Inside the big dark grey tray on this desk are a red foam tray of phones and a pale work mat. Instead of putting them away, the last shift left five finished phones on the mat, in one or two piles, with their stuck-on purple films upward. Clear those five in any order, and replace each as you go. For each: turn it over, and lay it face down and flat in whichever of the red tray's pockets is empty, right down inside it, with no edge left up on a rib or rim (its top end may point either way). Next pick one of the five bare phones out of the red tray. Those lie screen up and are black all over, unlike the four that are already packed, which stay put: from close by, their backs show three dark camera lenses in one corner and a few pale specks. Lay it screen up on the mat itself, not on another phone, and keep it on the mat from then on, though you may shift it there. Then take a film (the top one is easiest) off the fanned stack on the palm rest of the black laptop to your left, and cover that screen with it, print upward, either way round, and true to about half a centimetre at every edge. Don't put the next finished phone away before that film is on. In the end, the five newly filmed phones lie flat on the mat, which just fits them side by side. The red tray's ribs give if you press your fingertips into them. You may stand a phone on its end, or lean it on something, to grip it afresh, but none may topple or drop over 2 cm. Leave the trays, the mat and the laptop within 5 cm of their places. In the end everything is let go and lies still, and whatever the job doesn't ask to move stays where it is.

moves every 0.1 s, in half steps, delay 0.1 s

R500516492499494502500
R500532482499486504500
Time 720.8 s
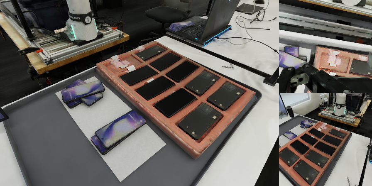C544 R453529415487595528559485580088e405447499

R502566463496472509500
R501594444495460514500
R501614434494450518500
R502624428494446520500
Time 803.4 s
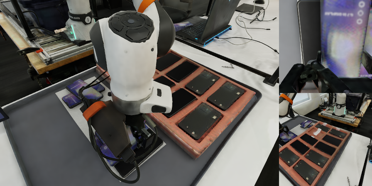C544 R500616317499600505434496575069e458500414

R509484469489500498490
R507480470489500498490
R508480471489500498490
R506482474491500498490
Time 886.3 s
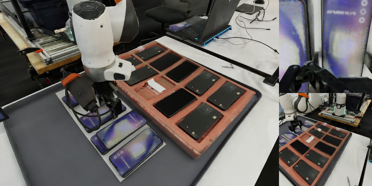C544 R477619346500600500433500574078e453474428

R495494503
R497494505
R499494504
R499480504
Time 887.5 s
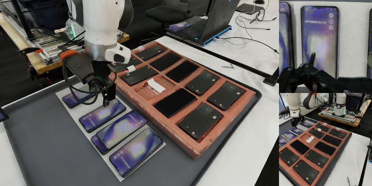C544 R465610355478596484432497573088e458464442

R460492567475498516500
R467494567477498514500
R473492562478498511500
R474492555480496511500
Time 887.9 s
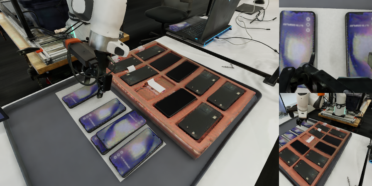C544 R458608363466590472432497573088e464462451

R484498545485496508500
R486502536487496505500
R488504527489496505500
R489504521488496503500
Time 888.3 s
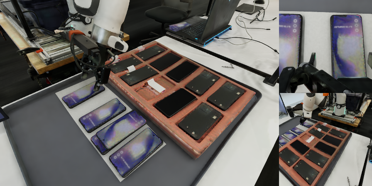C544 R455607368461586467432497573088e469462458

R492506520490496502500
R494506520490496502500
R497506515494498499500
R499506515494496499500
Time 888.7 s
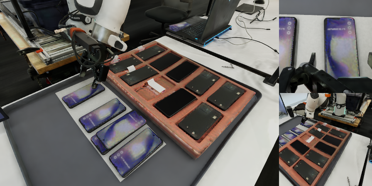C544 R453607371458583463432498573088e474464463

R497504515494496499500
R497504513494496499500
R501506512
R506506509
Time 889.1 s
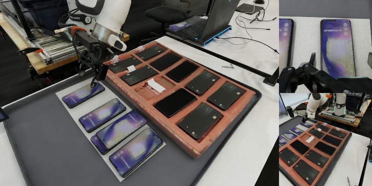C544 R451607372456581461432498573088e477465465

R507506504499496494500
R507504504501496494500
R507504504501498494500
R505504505
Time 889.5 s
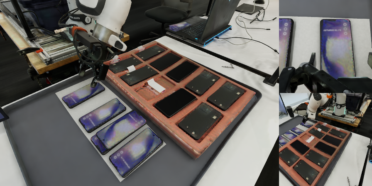C544 R452608372457581461431499573088e478466466

R505502505
R503502503
hold
hold
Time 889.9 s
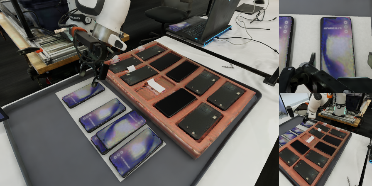C544 R452608372458582460431499572088e478466465

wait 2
R494516491
R486530485
R486532483
R482538477
R486538475
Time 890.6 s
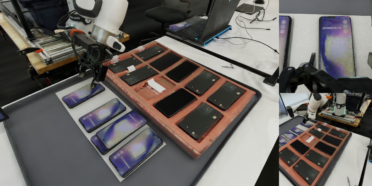C544 R450611372459582461431500573088e479468463

R489538472
R492534473
R492532473
R494530475
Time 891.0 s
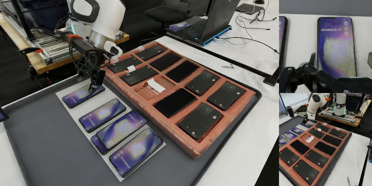C544 R448614370459582461431499572088e481472460

R495528477
R495528479
R495528479
R495526481
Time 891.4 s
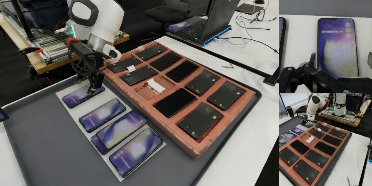C544 R447617369459582461431499572088e483474458

R498522482
R501518485
R503514487
R504514489
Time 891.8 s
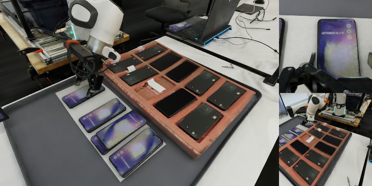C544 R447618368459582461431499572088e484476457

R502512489
R498508492
R499504496
hold
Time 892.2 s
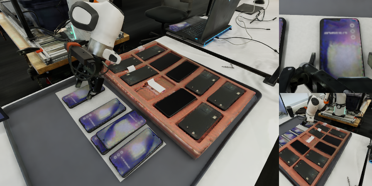C544 R447619367458582461431499572088e484477456

hold
hold
hold
R500498502500498500460
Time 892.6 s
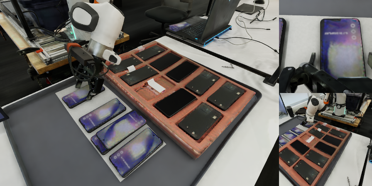C544 R447619367458582461431500573088e485478455

R500498502500498500460
R500498502500498500460
R499498502500498500469
R499498502500498500469
